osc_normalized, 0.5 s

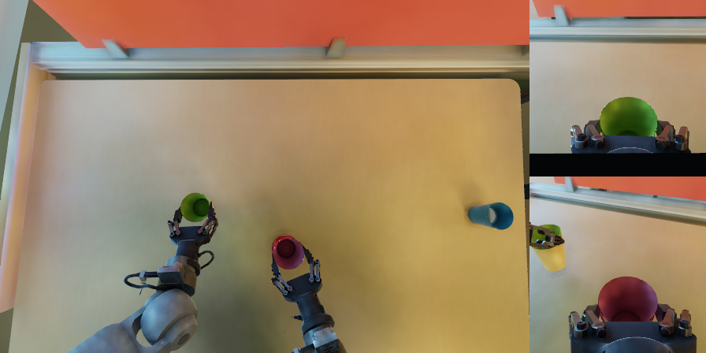R 474 9 135, 71 28 -65, 38 -93 1, 75. L 589 248 117, 76 5 -65, 6 -100 -1, 75. Camera 588 62 808, 11 1 -99, 1 -100 -1

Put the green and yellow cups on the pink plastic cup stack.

[0.000, -0.003, -0.065, 0.000, 0.000, 0.000, 0.22, 0.000, -0.002, 0.007, 0.000, 0.004, 0.000, 0.22]
